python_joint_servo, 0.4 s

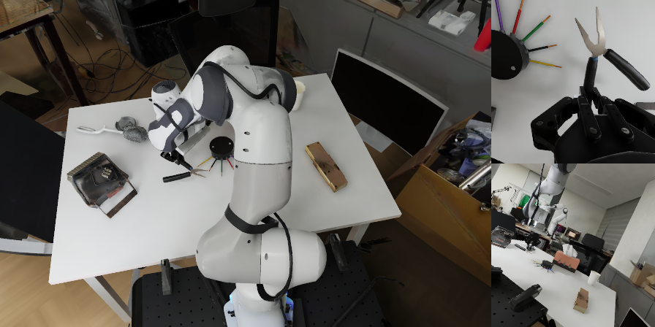R joints -6 41 29 -114 -32 147 -6, 547 235 88, 0 1 -100, -76 65 1, 19. Camera -303 51 1146, 61 -4 -79, -7 -100 0
arm.servo_j([-0.111, 0.717, 0.500, -1.988, -0.558, 2.574, -0.102])
arm.gripper.move(0.019)

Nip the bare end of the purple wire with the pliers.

arm.servo_j([-0.058, 0.549, 0.334, -2.191, -0.357, 2.695, 0.556])
arm.gripper.move(0.000)
